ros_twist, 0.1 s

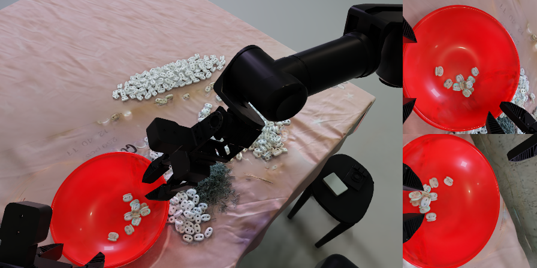R 516 174 113, 37 60 -71, 85 -52 0, 30. L 504 352 134, 26 -43 -87, -85 -52 1, 70. Camera 265 279 722, 37 -38 -85, -73 -69 -1

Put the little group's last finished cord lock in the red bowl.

right_twist: {linear: {x: -0.059, y: -0.103, z: 0.069}, angular: {x: 0.12, y: -0.05, z: -0.04}}
right_gripper: {position: 0.030}
left_twist: {linear: {x: 0.000, y: 0.000, z: 0.000}, angular: {x: 0.00, y: 0.00, z: 0.00}}
left_gripper: {position: 0.070}
